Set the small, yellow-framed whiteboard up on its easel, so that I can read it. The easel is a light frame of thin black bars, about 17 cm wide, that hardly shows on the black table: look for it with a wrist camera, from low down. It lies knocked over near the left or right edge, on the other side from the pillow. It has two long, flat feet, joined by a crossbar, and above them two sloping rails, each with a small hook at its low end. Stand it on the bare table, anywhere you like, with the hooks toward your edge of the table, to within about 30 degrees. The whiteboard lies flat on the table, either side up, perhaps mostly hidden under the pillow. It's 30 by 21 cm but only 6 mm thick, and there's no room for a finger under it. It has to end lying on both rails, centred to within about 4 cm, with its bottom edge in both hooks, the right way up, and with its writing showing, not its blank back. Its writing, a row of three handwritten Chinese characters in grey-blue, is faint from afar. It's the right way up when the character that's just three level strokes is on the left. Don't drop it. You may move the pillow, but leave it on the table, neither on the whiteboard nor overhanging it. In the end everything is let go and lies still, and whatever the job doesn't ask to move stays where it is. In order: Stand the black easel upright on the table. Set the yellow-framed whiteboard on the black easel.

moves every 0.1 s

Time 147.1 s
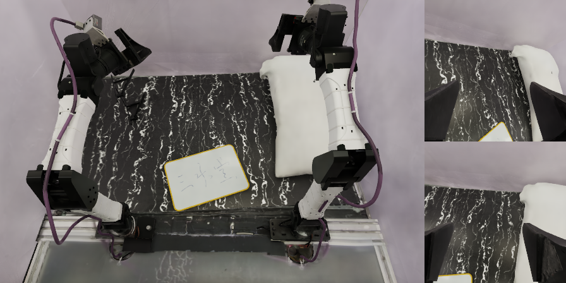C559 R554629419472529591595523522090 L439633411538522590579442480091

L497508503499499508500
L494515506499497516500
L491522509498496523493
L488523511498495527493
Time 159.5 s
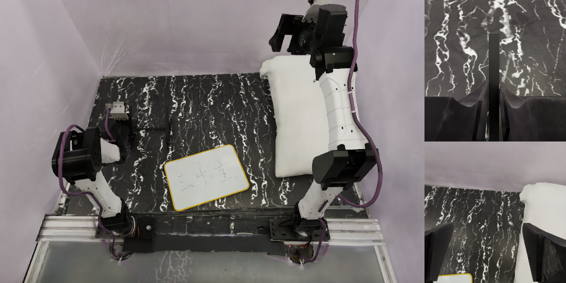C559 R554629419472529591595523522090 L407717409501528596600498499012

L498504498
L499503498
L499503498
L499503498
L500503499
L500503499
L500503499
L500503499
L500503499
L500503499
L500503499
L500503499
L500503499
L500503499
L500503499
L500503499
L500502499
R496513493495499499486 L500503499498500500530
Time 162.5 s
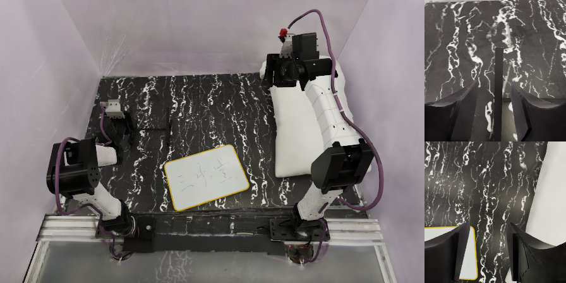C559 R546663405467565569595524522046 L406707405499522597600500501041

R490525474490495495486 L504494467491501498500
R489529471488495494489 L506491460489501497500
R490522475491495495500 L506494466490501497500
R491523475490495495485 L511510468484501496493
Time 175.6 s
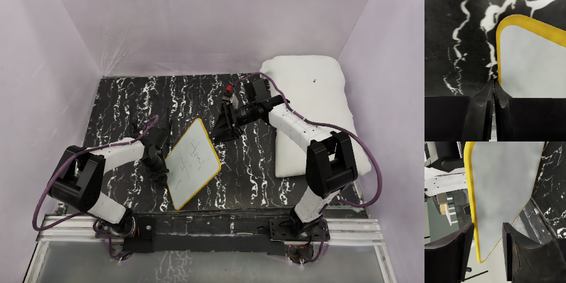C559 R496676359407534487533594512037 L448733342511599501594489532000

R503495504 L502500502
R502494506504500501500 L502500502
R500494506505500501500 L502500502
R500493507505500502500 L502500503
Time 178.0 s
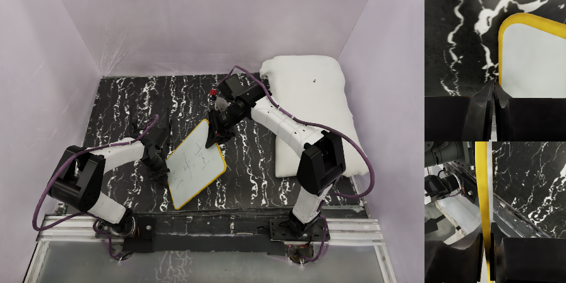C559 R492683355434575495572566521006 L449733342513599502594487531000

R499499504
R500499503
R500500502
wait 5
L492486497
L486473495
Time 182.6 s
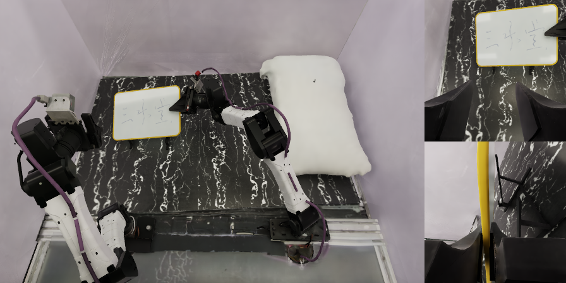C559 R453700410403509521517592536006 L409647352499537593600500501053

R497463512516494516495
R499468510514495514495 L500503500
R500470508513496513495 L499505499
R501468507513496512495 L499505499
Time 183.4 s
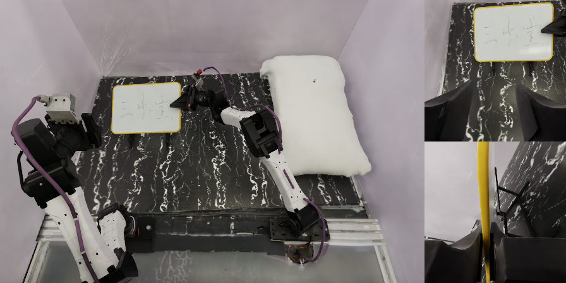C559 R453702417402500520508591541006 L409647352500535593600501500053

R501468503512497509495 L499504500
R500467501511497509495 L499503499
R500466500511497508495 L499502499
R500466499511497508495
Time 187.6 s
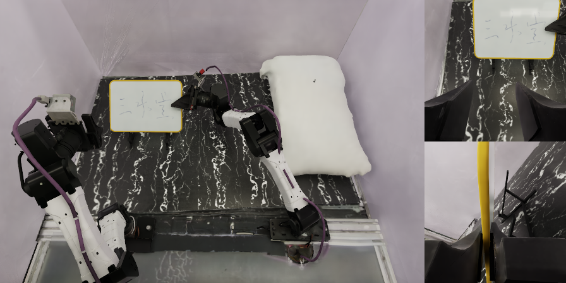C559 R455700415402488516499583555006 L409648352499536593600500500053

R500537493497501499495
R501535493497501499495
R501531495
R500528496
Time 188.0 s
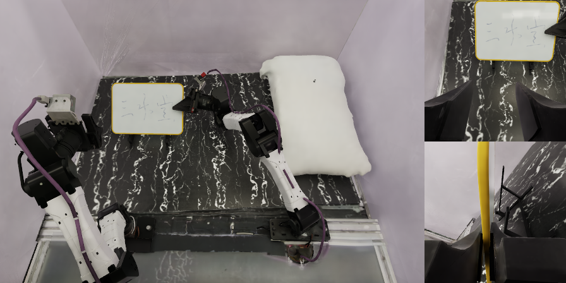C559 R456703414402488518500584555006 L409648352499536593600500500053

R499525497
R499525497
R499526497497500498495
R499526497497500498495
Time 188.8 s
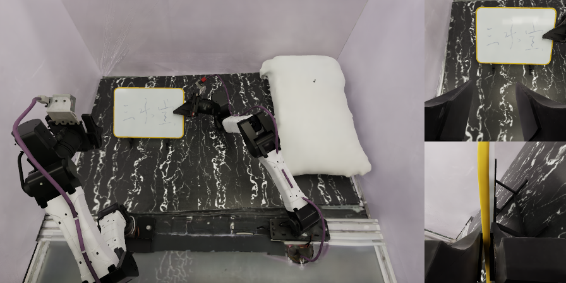C559 R455708413402489518500585553006 L409648352499536593600500500053

hold
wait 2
R501502498
R501503496
R501503496
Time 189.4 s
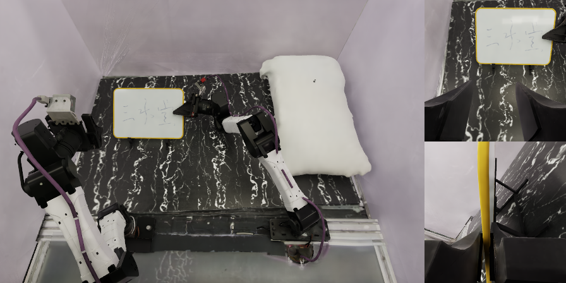C559 R455709412402489518500585553006 L409648352499536593600500500053

R501505494
R501504494
R501503495
R501501497
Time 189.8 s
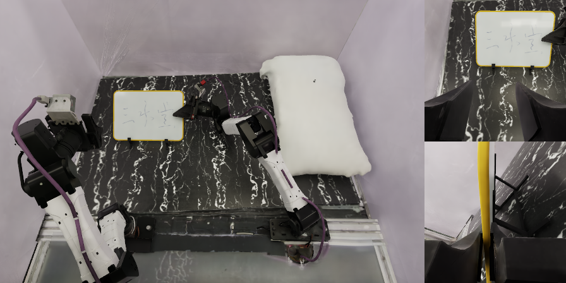C559 R455710411402489517500585552006 L409648352499536593600500500053

R501500498
hold
hold
hold
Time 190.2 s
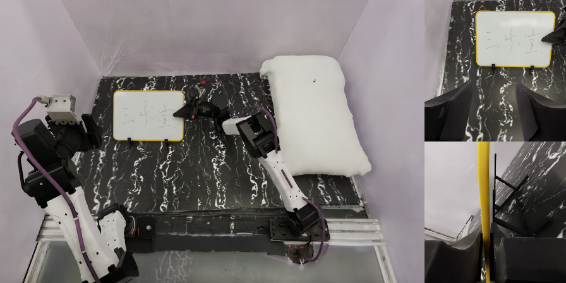C559 R455710411402489518499585552006 L409648352499536593600500501053

hold
hold
hold
hold
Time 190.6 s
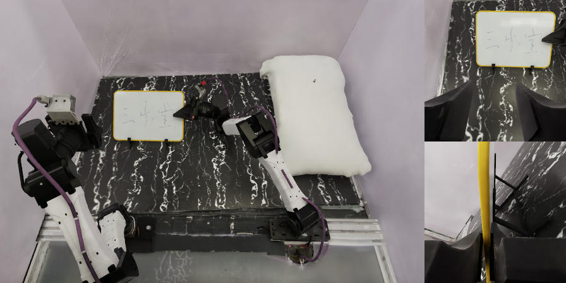C559 R455710410402489518500585552006 L409648352499536593600500501053

hold
hold
hold
hold
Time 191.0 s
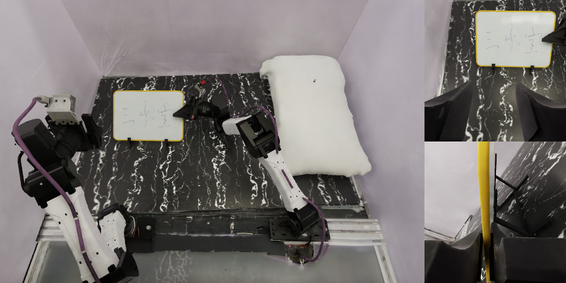C559 R455710410402489518500585553006 L409648352499536593600500501053

hold
R501502500
hold
R501503501499500500517
R500505500499500500517
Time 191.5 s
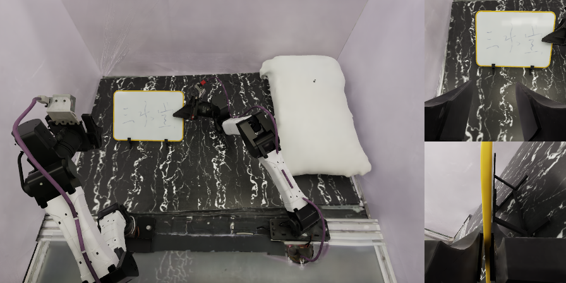C559 R455710411402490518501584554013 L409648352499536593600500501053

R501504501498500500536
R501501500497500501523
R501500500496500502516
R501499500496500502500
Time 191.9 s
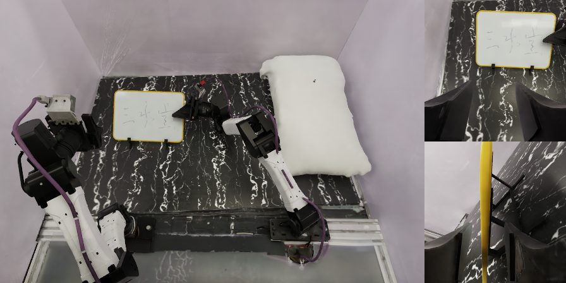C559 R455711411402491518503583556042 L409648352499536593600500501053

R501499499495500502500
R501499499495499502500
R501499499495499502500
R515498497496500502500
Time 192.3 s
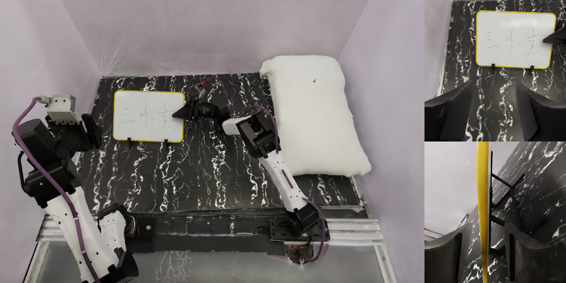C559 R455712410402491518502584554042 L409648352499536593600500501053

R530498495498500502500
R530497494
R536485497503500503500
R539473499506500505500
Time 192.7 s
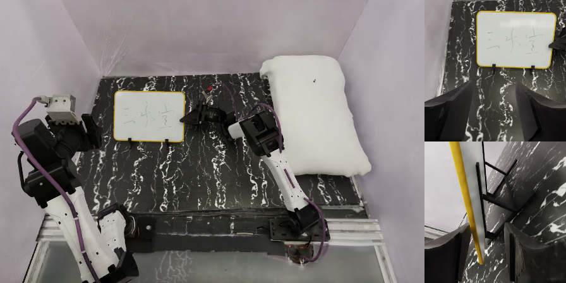C559 R464717408402494519504588548043 L409648352499536593600500501053

R533474497506499504500
R535477495506498504500
R536480493505498503500
R530483492504498503500
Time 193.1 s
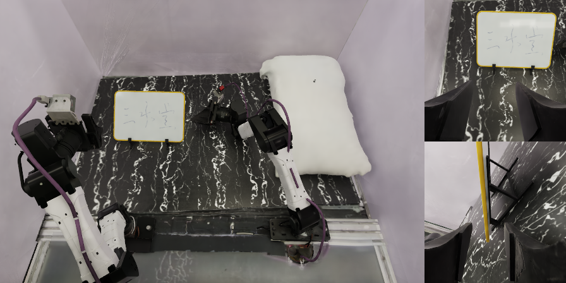C559 R476715406402492520503587549043 L409648352499536593600500501053

R527468493504498503500
R524452495505498503500
R520435494505498502500
R517423496505498502500
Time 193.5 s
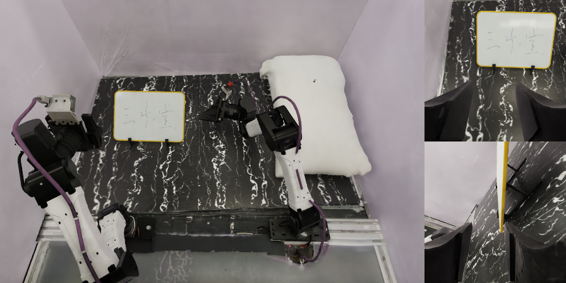C559 R483703405402490519501586552043 L409648352499536593600500501053

R511443498503499501500
R506471498
R502500498495499499500
R501514500492499498500
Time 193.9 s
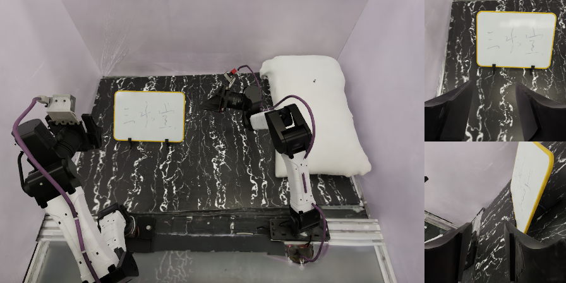C559 R485689404402487517499582557043 L409648352499536593600500501053

R501513500493499498500
R501512501494500498500
R501511501495500498500
R501510501497500499500
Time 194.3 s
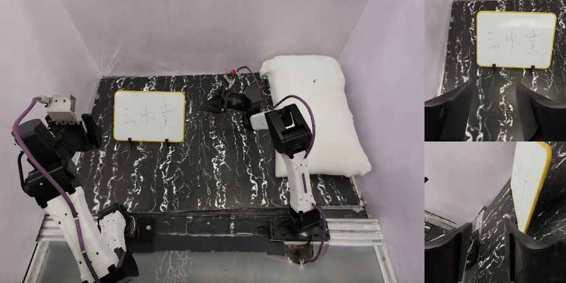C559 R485691404402488517499584554043 L409648352499536593600500501053

R501507501
R500506501
R500505501
R500503501
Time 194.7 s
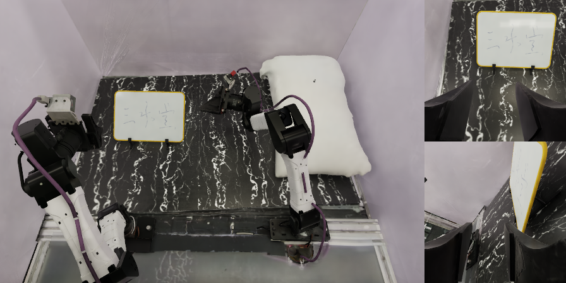C559 R485692404402489517500585552043 L409648352499536593600500501053

hold
hold
hold
hold
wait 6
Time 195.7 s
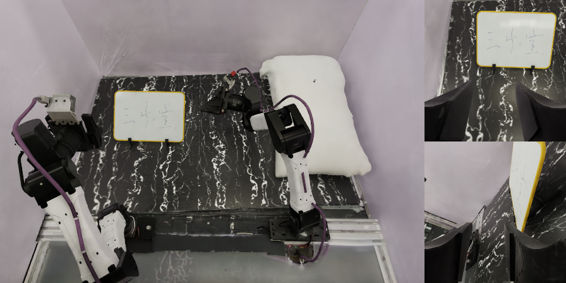C559 R485693404402489517500585552043 L409648352499536593600500501053

hold
hold
hold
hold
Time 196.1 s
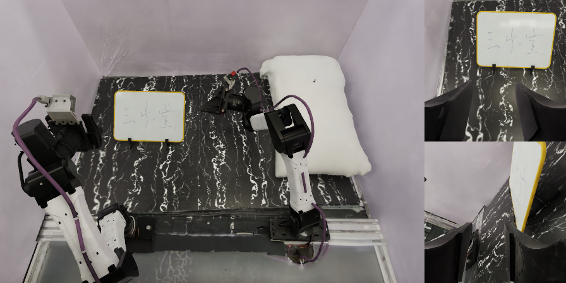C559 R485692404402489517500585553043 L409648352499536593600500501053

hold
hold
hold
hold
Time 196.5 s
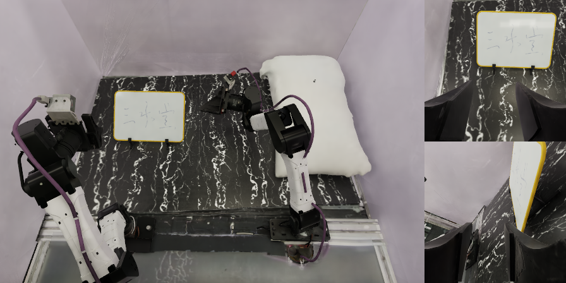C559 R485692404402489517500585553043 L409648352499536593600500501053

hold
hold
hold
hold
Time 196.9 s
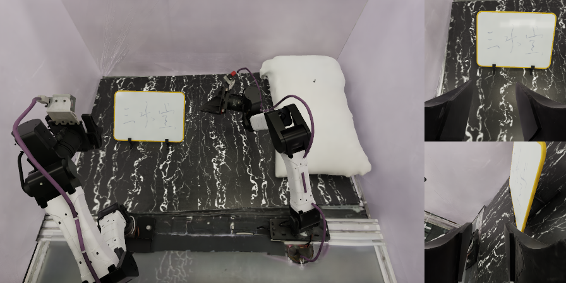C559 R485692404402489517500585553043 L409648352499536593600500501053

done
